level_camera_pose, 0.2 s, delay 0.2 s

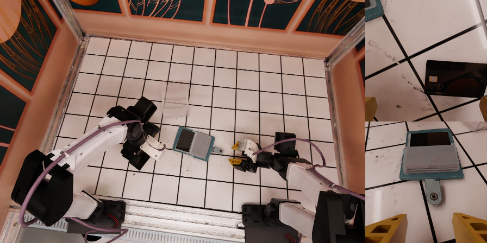R 194 824 186, -82 51 27, 33 2 94, 41. L -128 808 213, 13 99 -5, -53 3 -85, 93. Camera 868, 1 93 36, 100 -1 0
R548706296418551527533502594041 L468702303513599495447503415093

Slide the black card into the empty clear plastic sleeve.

R548706296418551527533502594040 L458702299501600501443501418094
